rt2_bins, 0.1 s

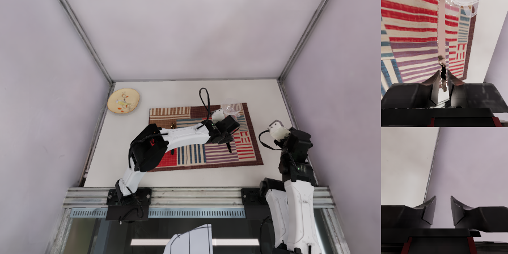R 190 -438 195, 73 -51 -47, 22 -47 85, 38. L 267 -156 81, 52 -33 -79, 6 -91 42, 16. Camera -123 2 860, 51 3 -86, 0 -100 -3

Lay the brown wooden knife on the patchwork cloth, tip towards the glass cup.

0 128 128 128 128 128 128 142 131 129 122 129 129 128 255
